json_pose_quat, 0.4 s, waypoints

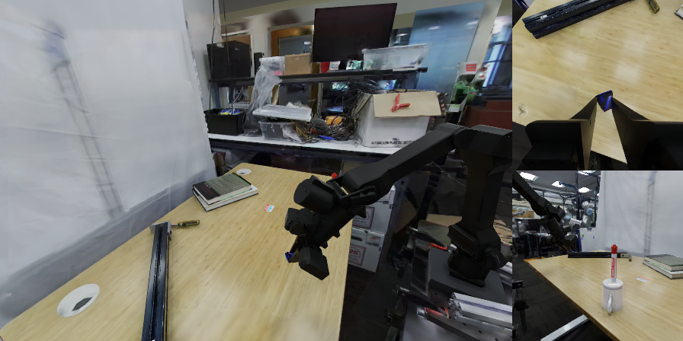R 358 281 134, 48 25 -84, 48 -88 1, 19. Camera 181 636 545, 58 -71 -40, -78 -62 -4
{"arm": {"position": [0.358, 0.281, 0.134], "rotation": [0.065, -0.929, -0.241, -0.274], "gripper": 0.019}}

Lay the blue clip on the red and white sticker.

{"arm": {"position": [0.513, 0.197, 0.105], "rotation": [0.033, -0.949, -0.133, -0.283], "gripper": 0.013}}
